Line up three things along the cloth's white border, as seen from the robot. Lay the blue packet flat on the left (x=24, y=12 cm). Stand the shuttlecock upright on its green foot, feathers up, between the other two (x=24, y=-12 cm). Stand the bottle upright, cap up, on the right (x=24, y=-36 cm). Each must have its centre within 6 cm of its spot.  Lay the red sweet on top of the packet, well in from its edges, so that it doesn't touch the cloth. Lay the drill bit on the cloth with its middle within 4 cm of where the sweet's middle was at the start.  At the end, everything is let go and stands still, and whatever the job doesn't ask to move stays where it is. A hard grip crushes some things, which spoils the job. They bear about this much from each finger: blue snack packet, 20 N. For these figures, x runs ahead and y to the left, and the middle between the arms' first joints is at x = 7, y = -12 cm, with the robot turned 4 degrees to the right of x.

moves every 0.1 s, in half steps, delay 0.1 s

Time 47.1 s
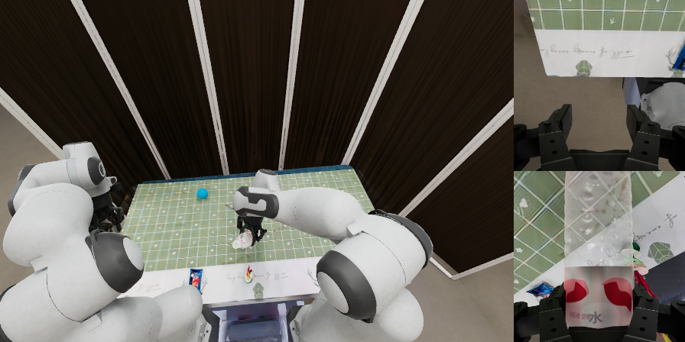C549 R491726346471585457582498443048e554603287 L362689340504588453599501511050e424603275

R614496457457500530490
R617496458461500528490
R618500460463500527490
R616504461468500524490
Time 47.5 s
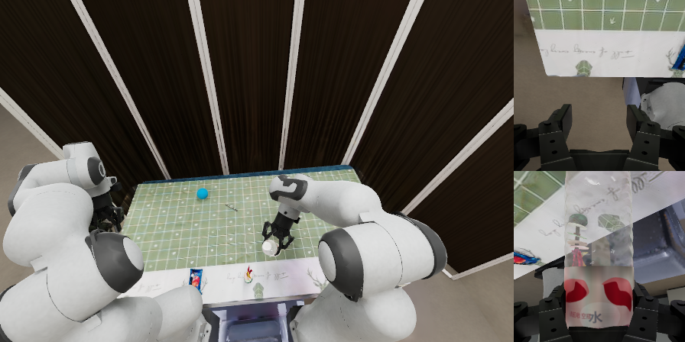C549 R518726334454558433582499443048e556604294 L362689340504588453599501511050e424603275

R616508463470498520490
R602522467477498516490
R589530473482500513490
R563542481489500509490
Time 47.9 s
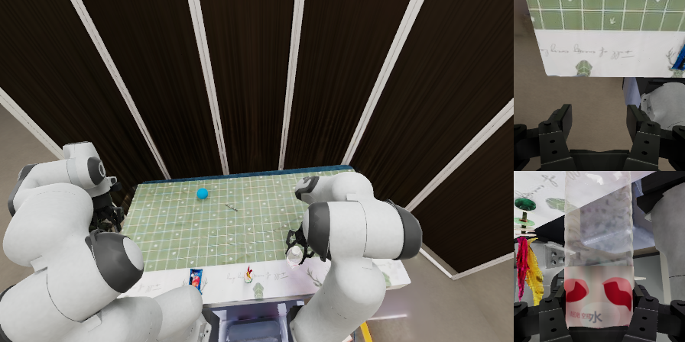C549 R538728327449540424583498444048e552608306 L362689340504588453599501511050e424603275

R547544488492500507490
R523538496
R512530500
R503516505
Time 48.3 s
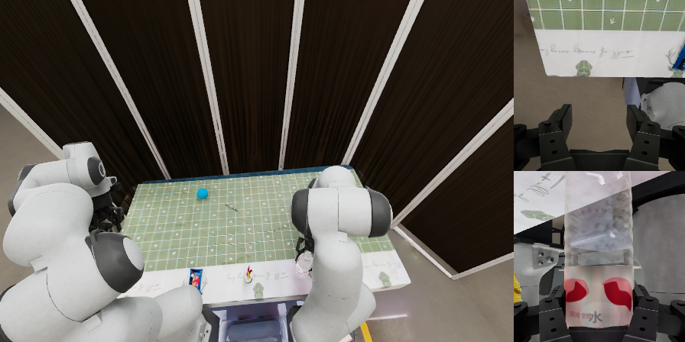C549 R547737323448534422583498444048e547614318 L362689340504588453599501511050e424603275

R501508506
R500506504503500501537
R499506503501500502537
R499504503500500500537
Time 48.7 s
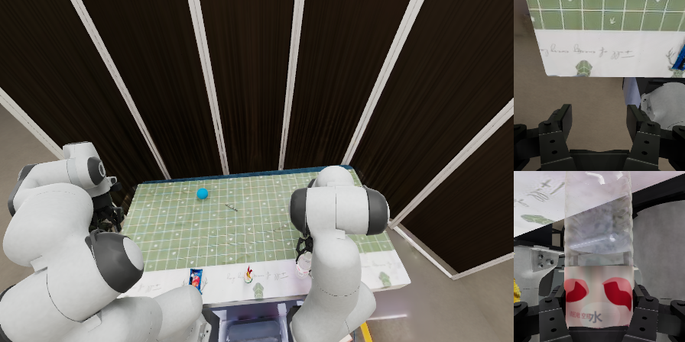C549 R547738324448534422583499444052e547615320 L362689340504588453599501511050e424603275

R499502503500502500529
R500502504503502501520
R500502504503502501511
hold
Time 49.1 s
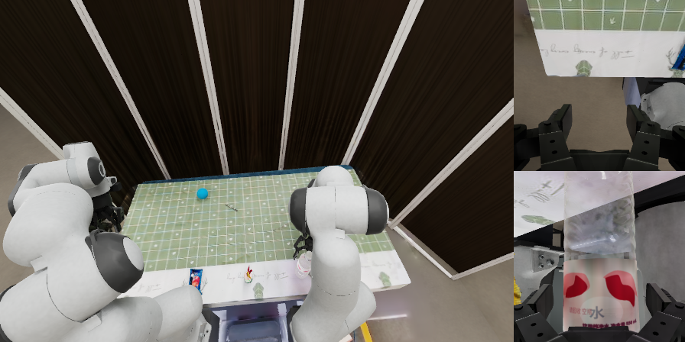C549 R547738324447535422583499444084e547615320 L362689340504588453599501511050e424603275

hold
hold
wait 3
R508490514
R518482526
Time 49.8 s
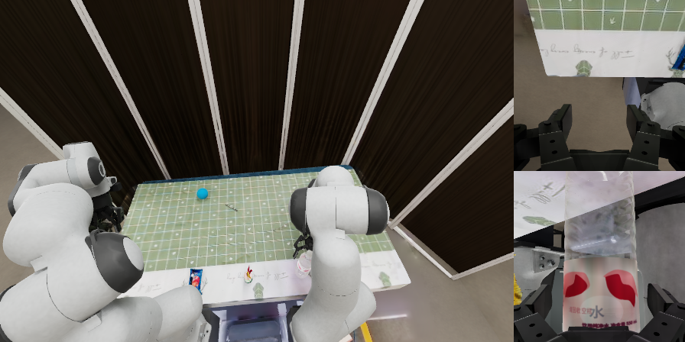C549 R547738324447535423582499443085e547615320 L362689340504588453599501511050e424603275

R532466546
R540460555
R543458560
R543460560
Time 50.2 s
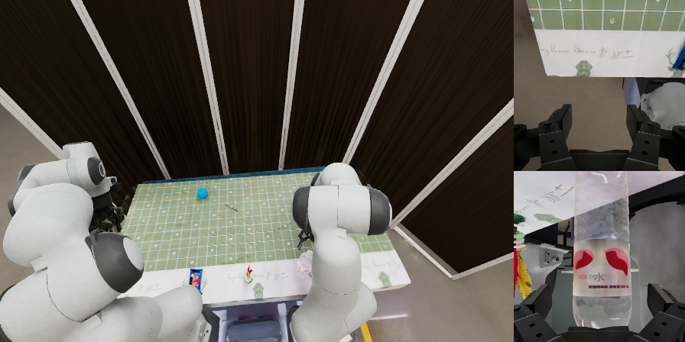C549 R553732334447536423582500443085e549615321 L362689340504588453599501511050e424603275

R537466550
R532470542
R522478529
R517484525
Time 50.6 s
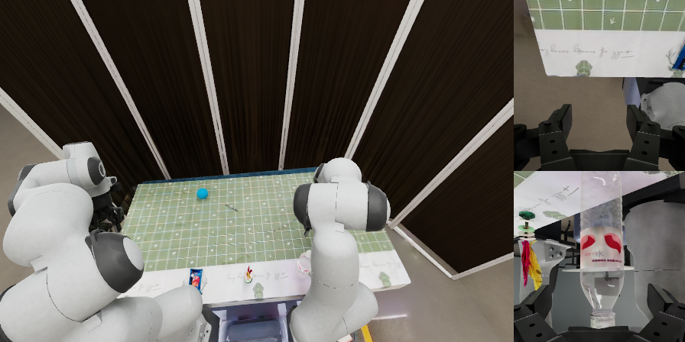C549 R560725343447536423582499443085e550618324 L362689340504588453599501511050e424603275

R510492513
R507498503
hold
hold
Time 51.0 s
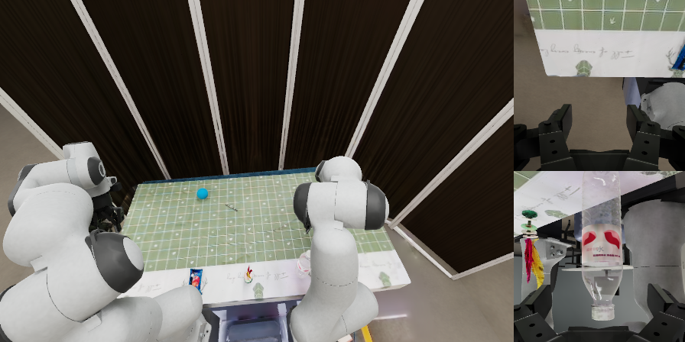C549 R561724346447535423582499443085e550619326 L362689340504588453599501511050e424603275

hold
hold
hold
hold
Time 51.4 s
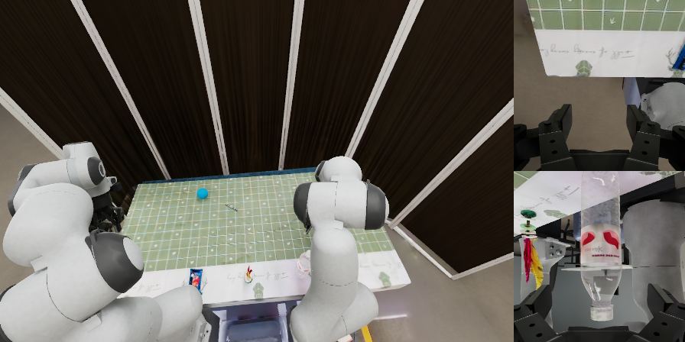C549 R561724346447535423582499443085e551619326 L362689340504588453599501511050e424603275

hold
hold
hold
hold
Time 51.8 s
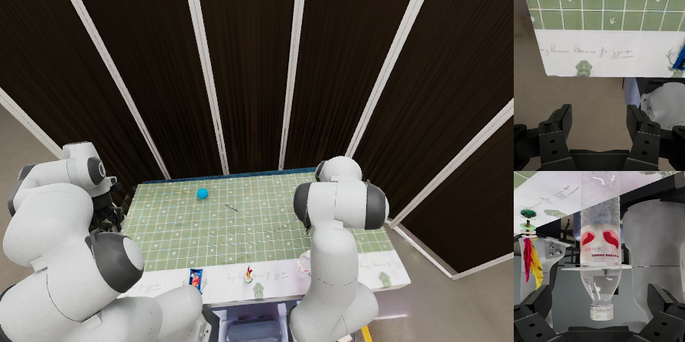C549 R562724346447535423582499443085e551619326 L362689340504588453599501511050e424603275

hold
hold
hold
hold
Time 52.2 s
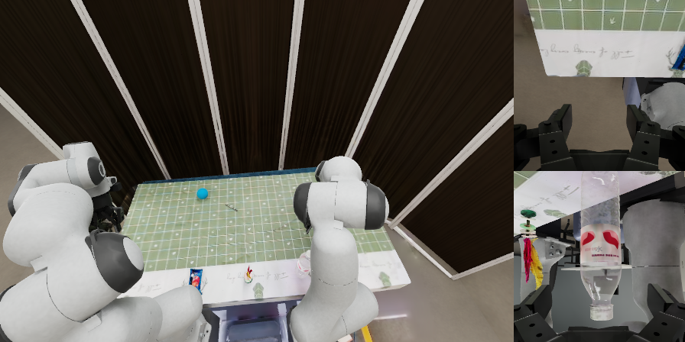C549 R562724346447535423582499443085e551619326 L362689340504588453599501511050e424603275

done
